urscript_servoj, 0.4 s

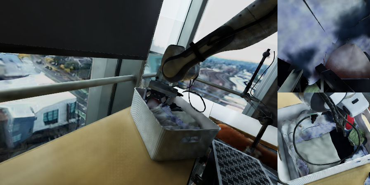R joints 8 41 -14 -101 8 147 53, 687 -64 88, 11 -8 -99, 87 48 6, 67. Camera 376 561 408, 53 -77 -35, -74 -62 25
servoj([0.1437, 0.7177, -0.2406, -1.7576, 0.1422, 2.5653, 0.9299])
rq_move(61)

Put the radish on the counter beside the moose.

servoj([0.1739, 0.5698, -0.2667, -1.8236, 0.1131, 2.4956, 0.9362])
rq_move(178)
